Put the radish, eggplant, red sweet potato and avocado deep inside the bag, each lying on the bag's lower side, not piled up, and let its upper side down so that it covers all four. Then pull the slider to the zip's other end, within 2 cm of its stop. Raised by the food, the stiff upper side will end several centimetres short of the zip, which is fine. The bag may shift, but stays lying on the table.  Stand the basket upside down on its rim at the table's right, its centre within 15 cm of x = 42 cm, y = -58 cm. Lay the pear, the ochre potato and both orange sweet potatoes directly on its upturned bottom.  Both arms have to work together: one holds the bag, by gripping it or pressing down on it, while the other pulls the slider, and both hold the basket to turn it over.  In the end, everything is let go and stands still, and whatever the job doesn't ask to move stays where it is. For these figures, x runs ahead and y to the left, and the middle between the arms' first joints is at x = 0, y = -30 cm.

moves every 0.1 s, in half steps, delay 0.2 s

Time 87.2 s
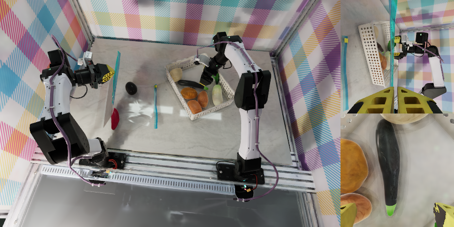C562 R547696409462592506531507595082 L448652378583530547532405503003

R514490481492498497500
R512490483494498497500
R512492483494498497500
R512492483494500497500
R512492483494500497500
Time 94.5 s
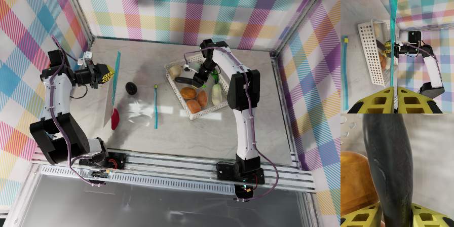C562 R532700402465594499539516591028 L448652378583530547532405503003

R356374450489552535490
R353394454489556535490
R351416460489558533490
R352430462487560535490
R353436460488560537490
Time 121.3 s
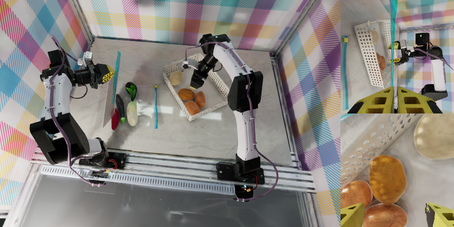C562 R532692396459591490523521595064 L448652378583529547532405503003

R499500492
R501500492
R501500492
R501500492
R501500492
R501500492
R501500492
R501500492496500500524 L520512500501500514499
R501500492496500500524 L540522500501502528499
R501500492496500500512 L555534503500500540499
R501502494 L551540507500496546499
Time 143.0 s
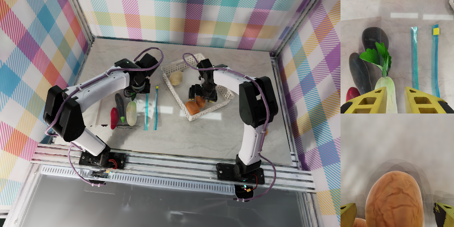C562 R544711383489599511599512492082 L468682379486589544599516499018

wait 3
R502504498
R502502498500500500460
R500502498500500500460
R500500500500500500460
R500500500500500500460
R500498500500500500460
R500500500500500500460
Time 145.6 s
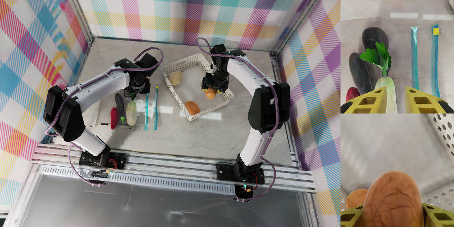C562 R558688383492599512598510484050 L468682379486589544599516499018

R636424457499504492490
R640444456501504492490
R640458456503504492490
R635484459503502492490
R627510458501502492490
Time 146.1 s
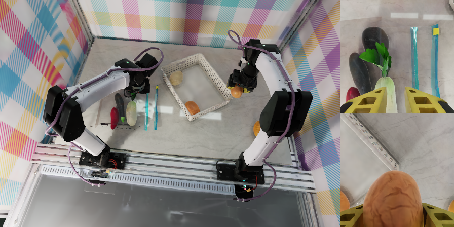C562 R587680378497599510596506472050 L468682379486589544599516499018

R615542463501500494490
R608558475505498493490
R603570484509498491490
R599576488511498491490
R580580494511496491490
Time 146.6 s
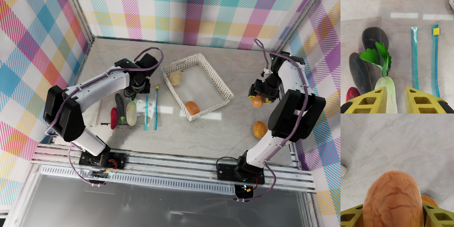C562 R610691369500600505593502464050 L468682379486589544599516499018

R564578502509496493490
R541564512509494493490
R530552517510494495490
R522534518510494495490
R517526514508496495490
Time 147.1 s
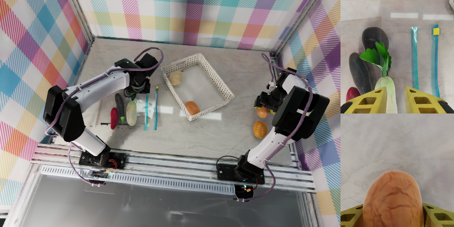C562 R620707366502600506593501463050 L468682379486589544599516499018

R513516509508496497490
R511512505506496497490
R510506503
R510500503
R508500501
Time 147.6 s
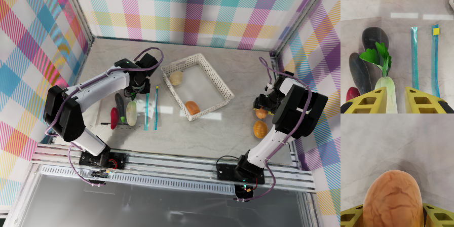C562 R621712368503600509593500464050 L468682379486589544599516499018

R508500499
R506500497
R506500497
R506500497
R506500497
R506500497
R506500497
R506500497
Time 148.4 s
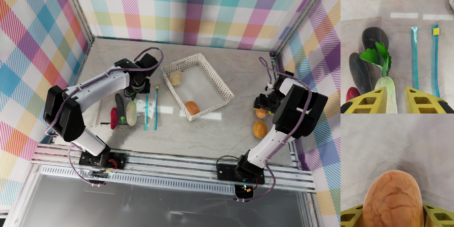C562 R621712368504599510593500464050 L468682379486589544599516499018

R504500498
hold
hold
hold
R498498500500500502520
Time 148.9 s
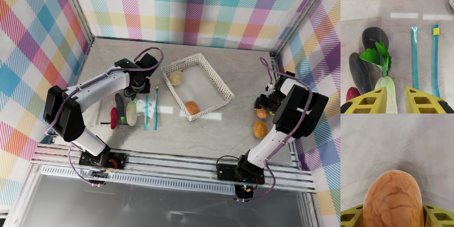C562 R622712368504599510594500465050 L468682379486589544599516499018

R498498500500502502520
R498498500500502502518
hold
hold
hold
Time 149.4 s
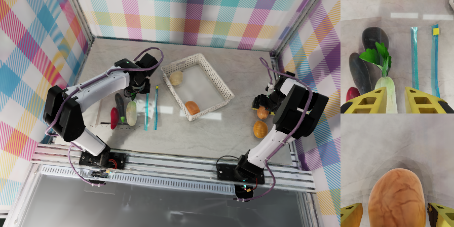C562 R622712368504599510594500466069 L468682379486589544599516499018

R498486500
R500472500
R500446500
R500420498
R486390499502496502500
R469368495504494504500
R422364500502480516500
R378374504501470528500
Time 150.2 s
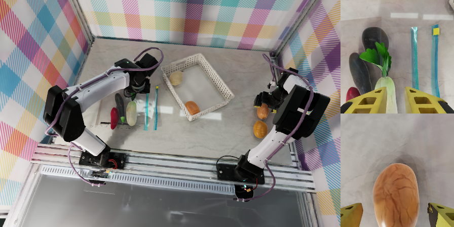C562 R623702368503600509594500465069 L468682379486589544599516499018

R336400508496458539500
R317418504494452545500
R316434504495452549500
R316448506495452551500
R316464506493452551500
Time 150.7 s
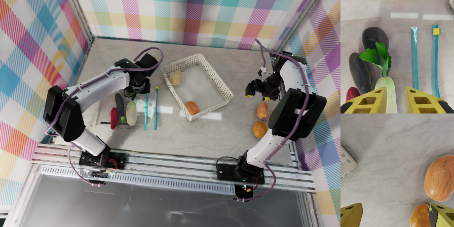C562 R598686373484598508598517488069 L468682379486589544599516499018

R314478504489450551500
R315488496489452551500
R316492492489454551500
R342504487490462547500
R364512489492468543500
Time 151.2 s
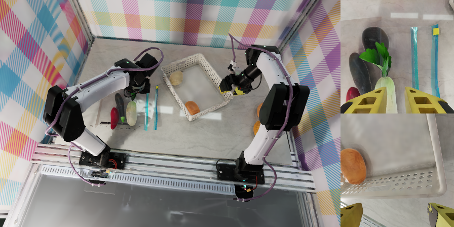C562 R565686376458591493589542517069 L468682379486589544599516499018

R401518494495476535500
R424522499499482528500
R443520497500486522500
R455520494500490518500
R463512494499492514500
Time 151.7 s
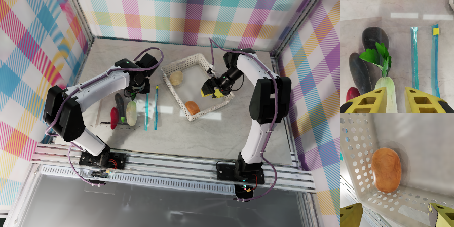C562 R548692375446582483578557527069 L468682379486589544599516499018

R467508495499494512500
R471502495499494510500
R475500492497494510500
R477498490497496510500
R479498490497496508500
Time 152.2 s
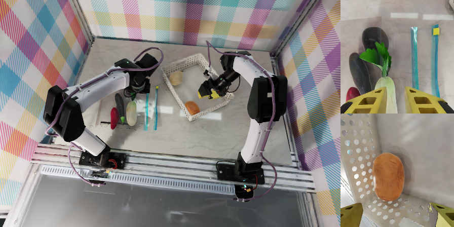C562 R546694375445581482576558529069 L468682379486589544599516499018

R479496490497496508500
R479496490497496508500
R479496488497496508500
R481496490497496508500
R481496488497496508500
R479494488497496508500
R479496488497496508500
R481494490497496508500
R479494490497496508500
R479494490497496508500
R481494490497496508500
R479494488497496508500
R479494488497496508500
R481494490497496508500
R481494490497496508500
R479494490497496508500
R479494490497496508500
R479494488497496508500
R479494490497496508500
R481494490497496508500
R481494490497496508500
R470506485495496509500
R462520480493498507500
R453530474491500507500
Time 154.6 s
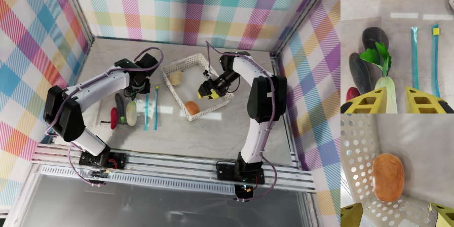C562 R545695375444581482576558529069 L468682379486589544599516499018

R449534475488502505500
R450532483490504505500
R452532487493504507500
R463522490495504507500
R463520490495502507500
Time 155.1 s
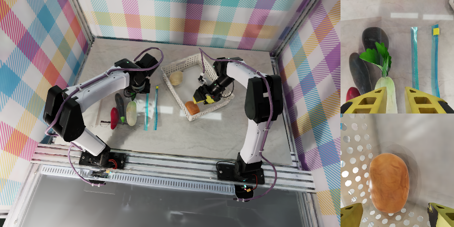C562 R540702372446581479576558528069 L468682379486589544599516499018

R463518492497502506500
R463520488495502507500
R469514487495502507500
R471512489495502509500
R471508489495502509500
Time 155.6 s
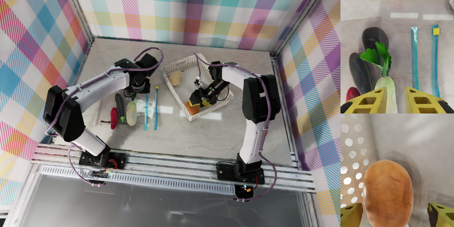C562 R536707370446581479577558528069 L468682379486589544599516499018

R471510487495500509500
R471514487495500507500
R473516487494500505500
R477516488494500503500
R481514490
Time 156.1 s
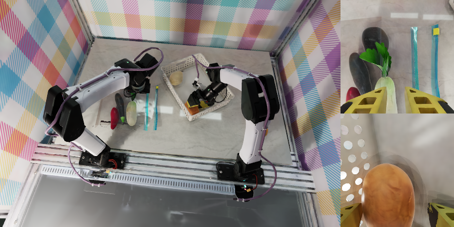C562 R534708370444580480575560527069 L468682379486589544599516499018

R485512491
R489510491
R489510491
R489510491
R491510493
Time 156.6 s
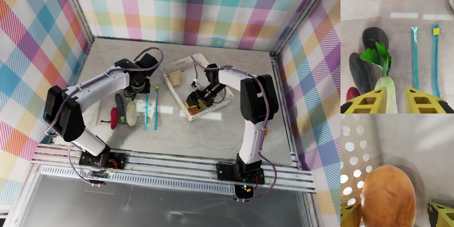C562 R532708370443580479575561527069 L468682379486589544599516499018

R491510493
R491510493
R491510493
R491510493
R491510493
R495508492
R497506494
R499504494
R500504496
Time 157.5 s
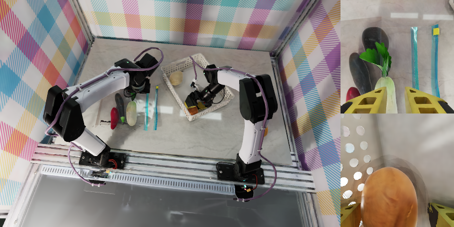C562 R531709369442579478574562526069 L468682379486589544599516499018

R500504496
R500504496
R499504494
R499504494
R499504494
R500504496
R499504494
R500504496500500500460
R500504496500500500460
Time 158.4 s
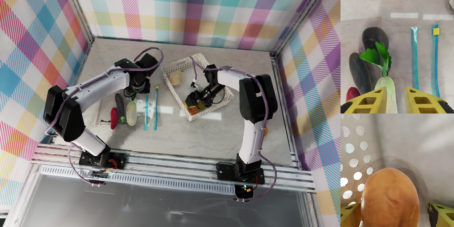C562 R531709369442579478574561526069 L468682379486589544599516499018

R506506497500500496460
R508508497499500494460
R508508497499500494460
R508508497499500494460
R508508497
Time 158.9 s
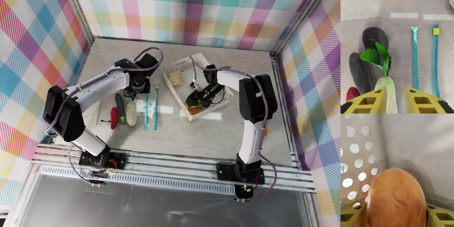C562 R530709369441578478573563525053 L468682379486589544599516499018

R508508497
R518494504
R527480509
R548454515
R564428522
R588396534505502493490
R599378531507504491490
R609370524513508487490
R614366517516514482490
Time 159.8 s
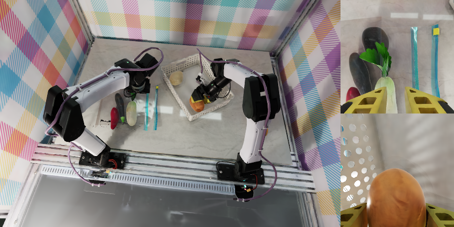C562 R541700376443580482576560524053 L468682379486589544599516499018

R622366512518518476490
R630362512521520472490
R640380513519524466490
R648400510516526462490
R654428509510530459490
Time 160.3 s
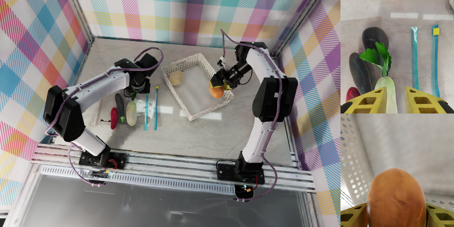C562 R564683385453588499587547516053 L468682379486589544599516499018

R658448511506532457490
R656478513498532458490
R656508517492534461490
R646546516484532463490
R640562515483530466490
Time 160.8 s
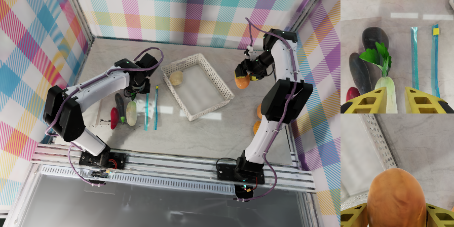C562 R590677391474596511596526502053 L468682379486589544599516499018

R630570518485528467490
R629572524489526469490
R609568522495522472490
R592562517498518476490
R561544512502512480490
